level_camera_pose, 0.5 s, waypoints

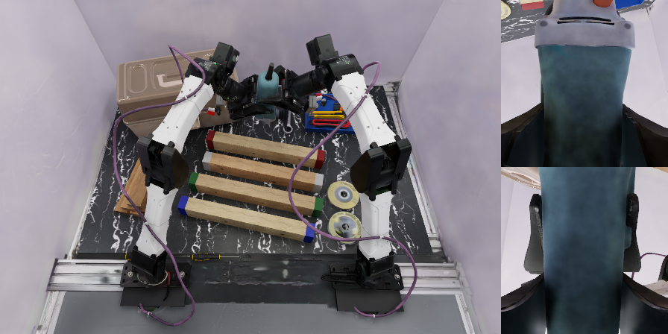R 28 635 614, -78 60 17, -2 26 -97, 55. L 39 691 628, 65 74 16, 2 -23 97, 58. Camera 947, -1 86 51, 100 2 0
R507659404422560517498526403055 L510673407565574516502477597058

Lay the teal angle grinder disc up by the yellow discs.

R506652403418554519499533406015 L509678406561578514501482598018
